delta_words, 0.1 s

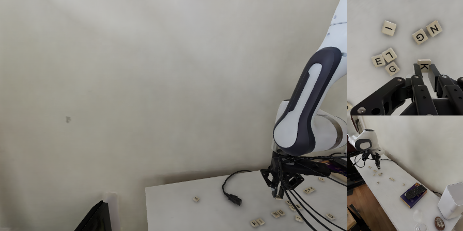R 375 450 500, -1 100 -3, -97 0 22, 17. Camera 494, 0 29 96, 100 0 0

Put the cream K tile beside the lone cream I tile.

R left 21 up 7 near 24 tipaway 1 cw 11 tipright 1 close 17
